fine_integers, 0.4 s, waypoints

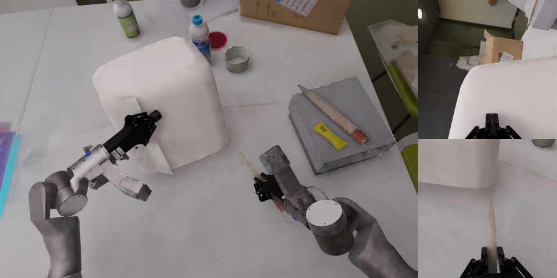R 402 -111 89, 63 37 -68, 50 -87 -2, 14. L 522 124 263, 63 -77 -1, -14 -10 -98, 0. Camera 149 -24 854, 45 5 -89, -7 -99 -9
40177,-11111,8872,-26065,-6826,-11242,1387,52189,12378,26284,-8374,18284,-19238,0

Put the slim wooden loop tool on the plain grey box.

48146,-24655,15687,-25740,-7385,-11410,724,52892,13224,26599,-8594,18050,-19127,0
